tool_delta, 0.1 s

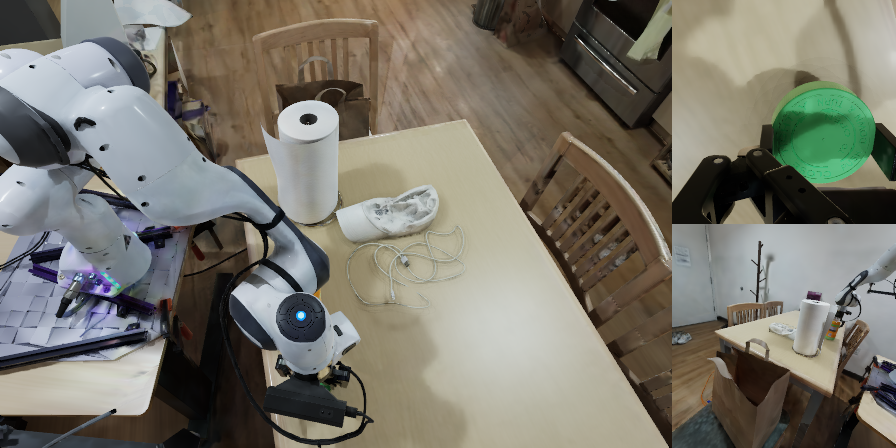R -48 890 227, 1 100 1, -98 1 18, 69. Camera 938, -1 82 57, 100 1 0

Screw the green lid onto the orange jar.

R481513438498502509460
